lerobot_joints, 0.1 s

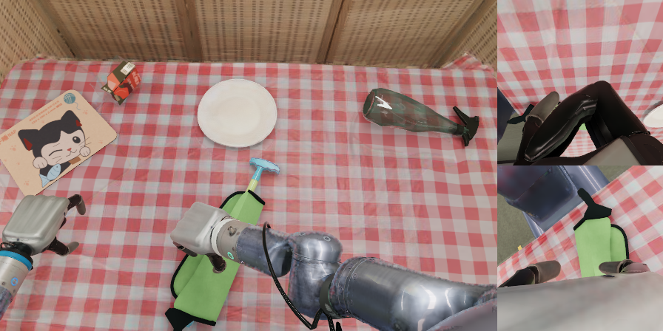R joints 113 -70 -11 -92 -73 13 34, 326 51 171, -50 -3 -86, 49 81 -31, 44, tips -7 90 120, -20 127 144, -26 79 95, -37 81 73, -56 79 71. L joints -43 -59 2 -114 40 62 27, 383 309 136, 3 -42 -91, 100 -5 5, 53, tips 16 85 125, 31 131 140, 29 79 81, 42 79 67, 57 78 57. Camera 248 -13 861, 36 -1 -93, 3 -100 3
{"right_j1.pos": 112.6, "right_j2.pos": -69.8, "right_j3.pos": -11.4, "right_j4.pos": -92.2, "right_j5.pos": -73.2, "right_j6.pos": 12.9, "right_j7.pos": 33.6, "right_grip.pos": 44, "right_thumb_x.pos": -6.8, "right_thumb_y.pos": 89.8, "right_thumb_z.pos": 120.1, "right_index_x.pos": -20.2, "right_index_y.pos": 127.0, "right_index_z.pos": 143.6, "right_middle_x.pos": -25.6, "right_middle_y.pos": 79.4, "right_middle_z.pos": 94.6, "right_ring_x.pos": -37.0, "right_ring_y.pos": 81.0, "right_ring_z.pos": 72.9, "right_little_x.pos": -56.2, "right_little_y.pos": 79.3, "right_little_z.pos": 71.3, "left_j1.pos": -43.4, "left_j2.pos": -59.2, "left_j3.pos": 1.8, "left_j4.pos": -114.4, "left_j5.pos": 40.2, "left_j6.pos": 62.2, "left_j7.pos": 26.8, "left_grip.pos": 52, "left_thumb_x.pos": 15.9, "left_thumb_y.pos": 84.7, "left_thumb_z.pos": 125.2, "left_index_x.pos": 30.9, "left_index_y.pos": 131.0, "left_index_z.pos": 140.0, "left_middle_x.pos": 28.7, "left_middle_y.pos": 78.8, "left_middle_z.pos": 80.6, "left_ring_x.pos": 41.8, "left_ring_y.pos": 78.6, "left_ring_z.pos": 67.5, "left_little_x.pos": 57.1, "left_little_y.pos": 77.8, "left_little_z.pos": 56.8}

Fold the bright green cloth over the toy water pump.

{"right_j1.pos": 113.2, "right_j2.pos": -66.9, "right_j3.pos": -19.5, "right_j4.pos": -100.0, "right_j5.pos": -61.5, "right_j6.pos": 23.5, "right_j7.pos": 21.4, "right_grip.pos": 51, "right_thumb_x.pos": -6.6, "right_thumb_y.pos": 90.4, "right_thumb_z.pos": 119.2, "right_index_x.pos": -20.2, "right_index_y.pos": 126.3, "right_index_z.pos": 143.5, "right_middle_x.pos": -25.6, "right_middle_y.pos": 79.4, "right_middle_z.pos": 94.6, "right_ring_x.pos": -37.0, "right_ring_y.pos": 81.0, "right_ring_z.pos": 72.9, "right_little_x.pos": -56.2, "right_little_y.pos": 79.3, "right_little_z.pos": 71.3, "left_j1.pos": -43.4, "left_j2.pos": -59.2, "left_j3.pos": 1.8, "left_j4.pos": -114.4, "left_j5.pos": 40.2, "left_j6.pos": 62.2, "left_j7.pos": 26.8, "left_grip.pos": 57, "left_thumb_x.pos": 15.7, "left_thumb_y.pos": 85.5, "left_thumb_z.pos": 124.4, "left_index_x.pos": 30.9, "left_index_y.pos": 130.8, "left_index_z.pos": 140.0, "left_middle_x.pos": 28.7, "left_middle_y.pos": 78.8, "left_middle_z.pos": 80.6, "left_ring_x.pos": 41.8, "left_ring_y.pos": 78.6, "left_ring_z.pos": 67.5, "left_little_x.pos": 57.1, "left_little_y.pos": 77.8, "left_little_z.pos": 56.8}
